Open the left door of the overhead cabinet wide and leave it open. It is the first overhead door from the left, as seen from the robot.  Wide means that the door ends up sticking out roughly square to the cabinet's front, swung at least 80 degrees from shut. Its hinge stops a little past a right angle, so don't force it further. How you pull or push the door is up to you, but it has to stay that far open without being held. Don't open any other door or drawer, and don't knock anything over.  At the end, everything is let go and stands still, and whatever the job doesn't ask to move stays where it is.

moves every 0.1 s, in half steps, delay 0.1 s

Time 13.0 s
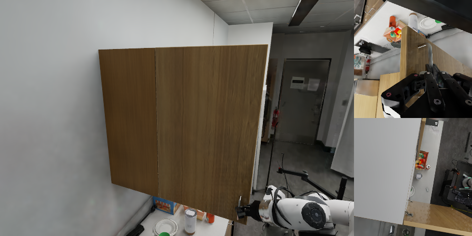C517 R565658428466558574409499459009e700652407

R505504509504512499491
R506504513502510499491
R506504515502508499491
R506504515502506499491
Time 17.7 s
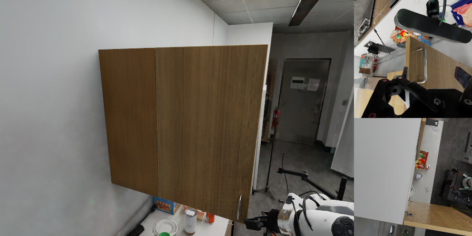C517 R573651409471558576407501464088e694653405

done
